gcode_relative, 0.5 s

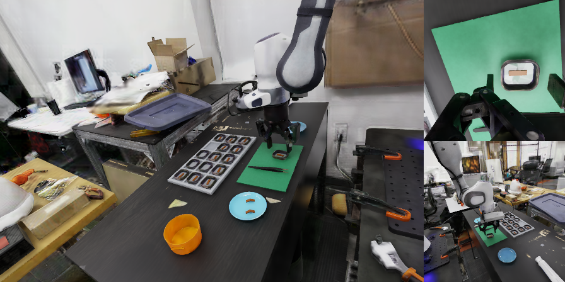R 428 -86 37, -2 0 -100, -98 21 2, 66. Camera 225 530 450, 54 -70 -47, -84 -50 -22

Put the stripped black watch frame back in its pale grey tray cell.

G91 G1 X0.3 Y-0.5 Z0.4 A0.0 B0.0 C0.0 S66.3
